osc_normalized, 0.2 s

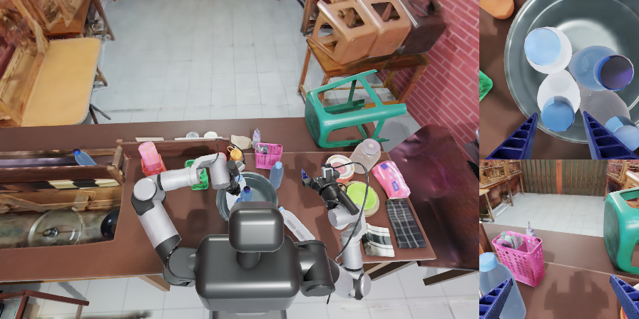R 444 -322 275, 94 25 -24, 26 -96 0, 103. L 362 59 224, 20 -16 -97, -64 -77 -1, 51. Camera -159 10 1339, 52 1 -85, -2 -100 -2

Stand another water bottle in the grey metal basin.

[0.008, 0.048, -0.003, -0.016, 0.059, 0.024, -0.24, -0.005, 0.015, 0.036, 0.002, 0.004, 0.006, 0.00]
